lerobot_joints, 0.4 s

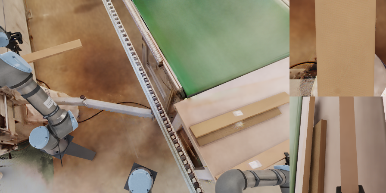R joints -156 -165 -33 -59 152 1, 465 -1094 71, 85 26 -45, -35 -36 -87, 19. L joints -30 -118 -79 -73 91 104, 448 824 168, -2 2 -100, -70 -71 0, 88. Camera 44 -314 1187, 38 15 -91, 37 -93 0
{"right_j1.pos": -155.9, "right_j2.pos": -164.5, "right_j3.pos": -33.4, "right_j4.pos": -58.7, "right_j5.pos": 152.2, "right_j6.pos": 0.9, "right_grip.pos": 22, "left_j1.pos": -30.1, "left_j2.pos": -117.5, "left_j3.pos": -79.4, "left_j4.pos": -72.7, "left_j5.pos": 91.4, "left_j6.pos": 104.4, "left_grip.pos": 100}

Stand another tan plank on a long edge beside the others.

{"right_j1.pos": -148.8, "right_j2.pos": -152.5, "right_j3.pos": -49.1, "right_j4.pos": -46.8, "right_j5.pos": 138.7, "right_j6.pos": 6.5, "right_grip.pos": 0, "left_j1.pos": -30.1, "left_j2.pos": -117.5, "left_j3.pos": -79.4, "left_j4.pos": -72.7, "left_j5.pos": 91.4, "left_j6.pos": 104.4, "left_grip.pos": 100}
